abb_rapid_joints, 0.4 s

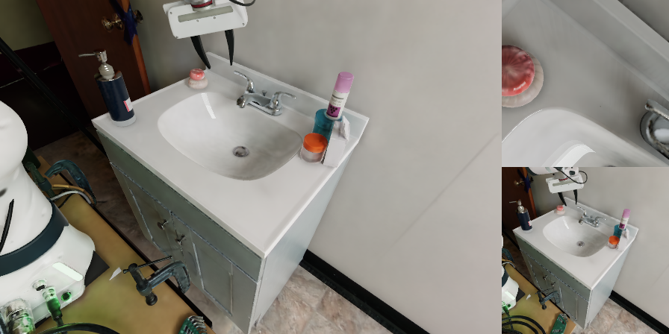R joints 16 9 -4 -124 -18 142 37, 586 98 132, 19 -15 -97, 54 -81 23, 62. Camera 35 -402 453, 58 38 -72, 60 -80 5
MoveAbsJ [16.1,8.6,-4.0,-124.2,-17.9,141.6,37.2], vmax, fine, tool0;
g_MoveTo 62.0;

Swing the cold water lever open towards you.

MoveAbsJ [12.2,3.3,-6.2,-132.8,-21.2,150.5,20.0], vmax, fine, tool0;
g_MoveTo 62.3;
